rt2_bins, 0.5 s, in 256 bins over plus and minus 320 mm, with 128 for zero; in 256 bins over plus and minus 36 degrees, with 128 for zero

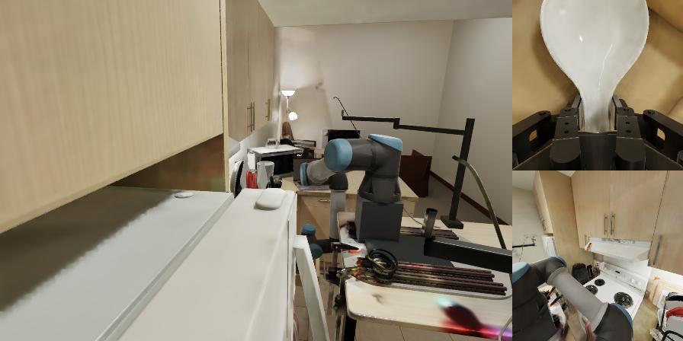R 288 -429 -139, 11 -15 -98, -81 -59 0, 28. Camera 254 1135 883, 19 -95 -26, -98 -19 0

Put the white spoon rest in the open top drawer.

0 128 128 128 128 128 128 255
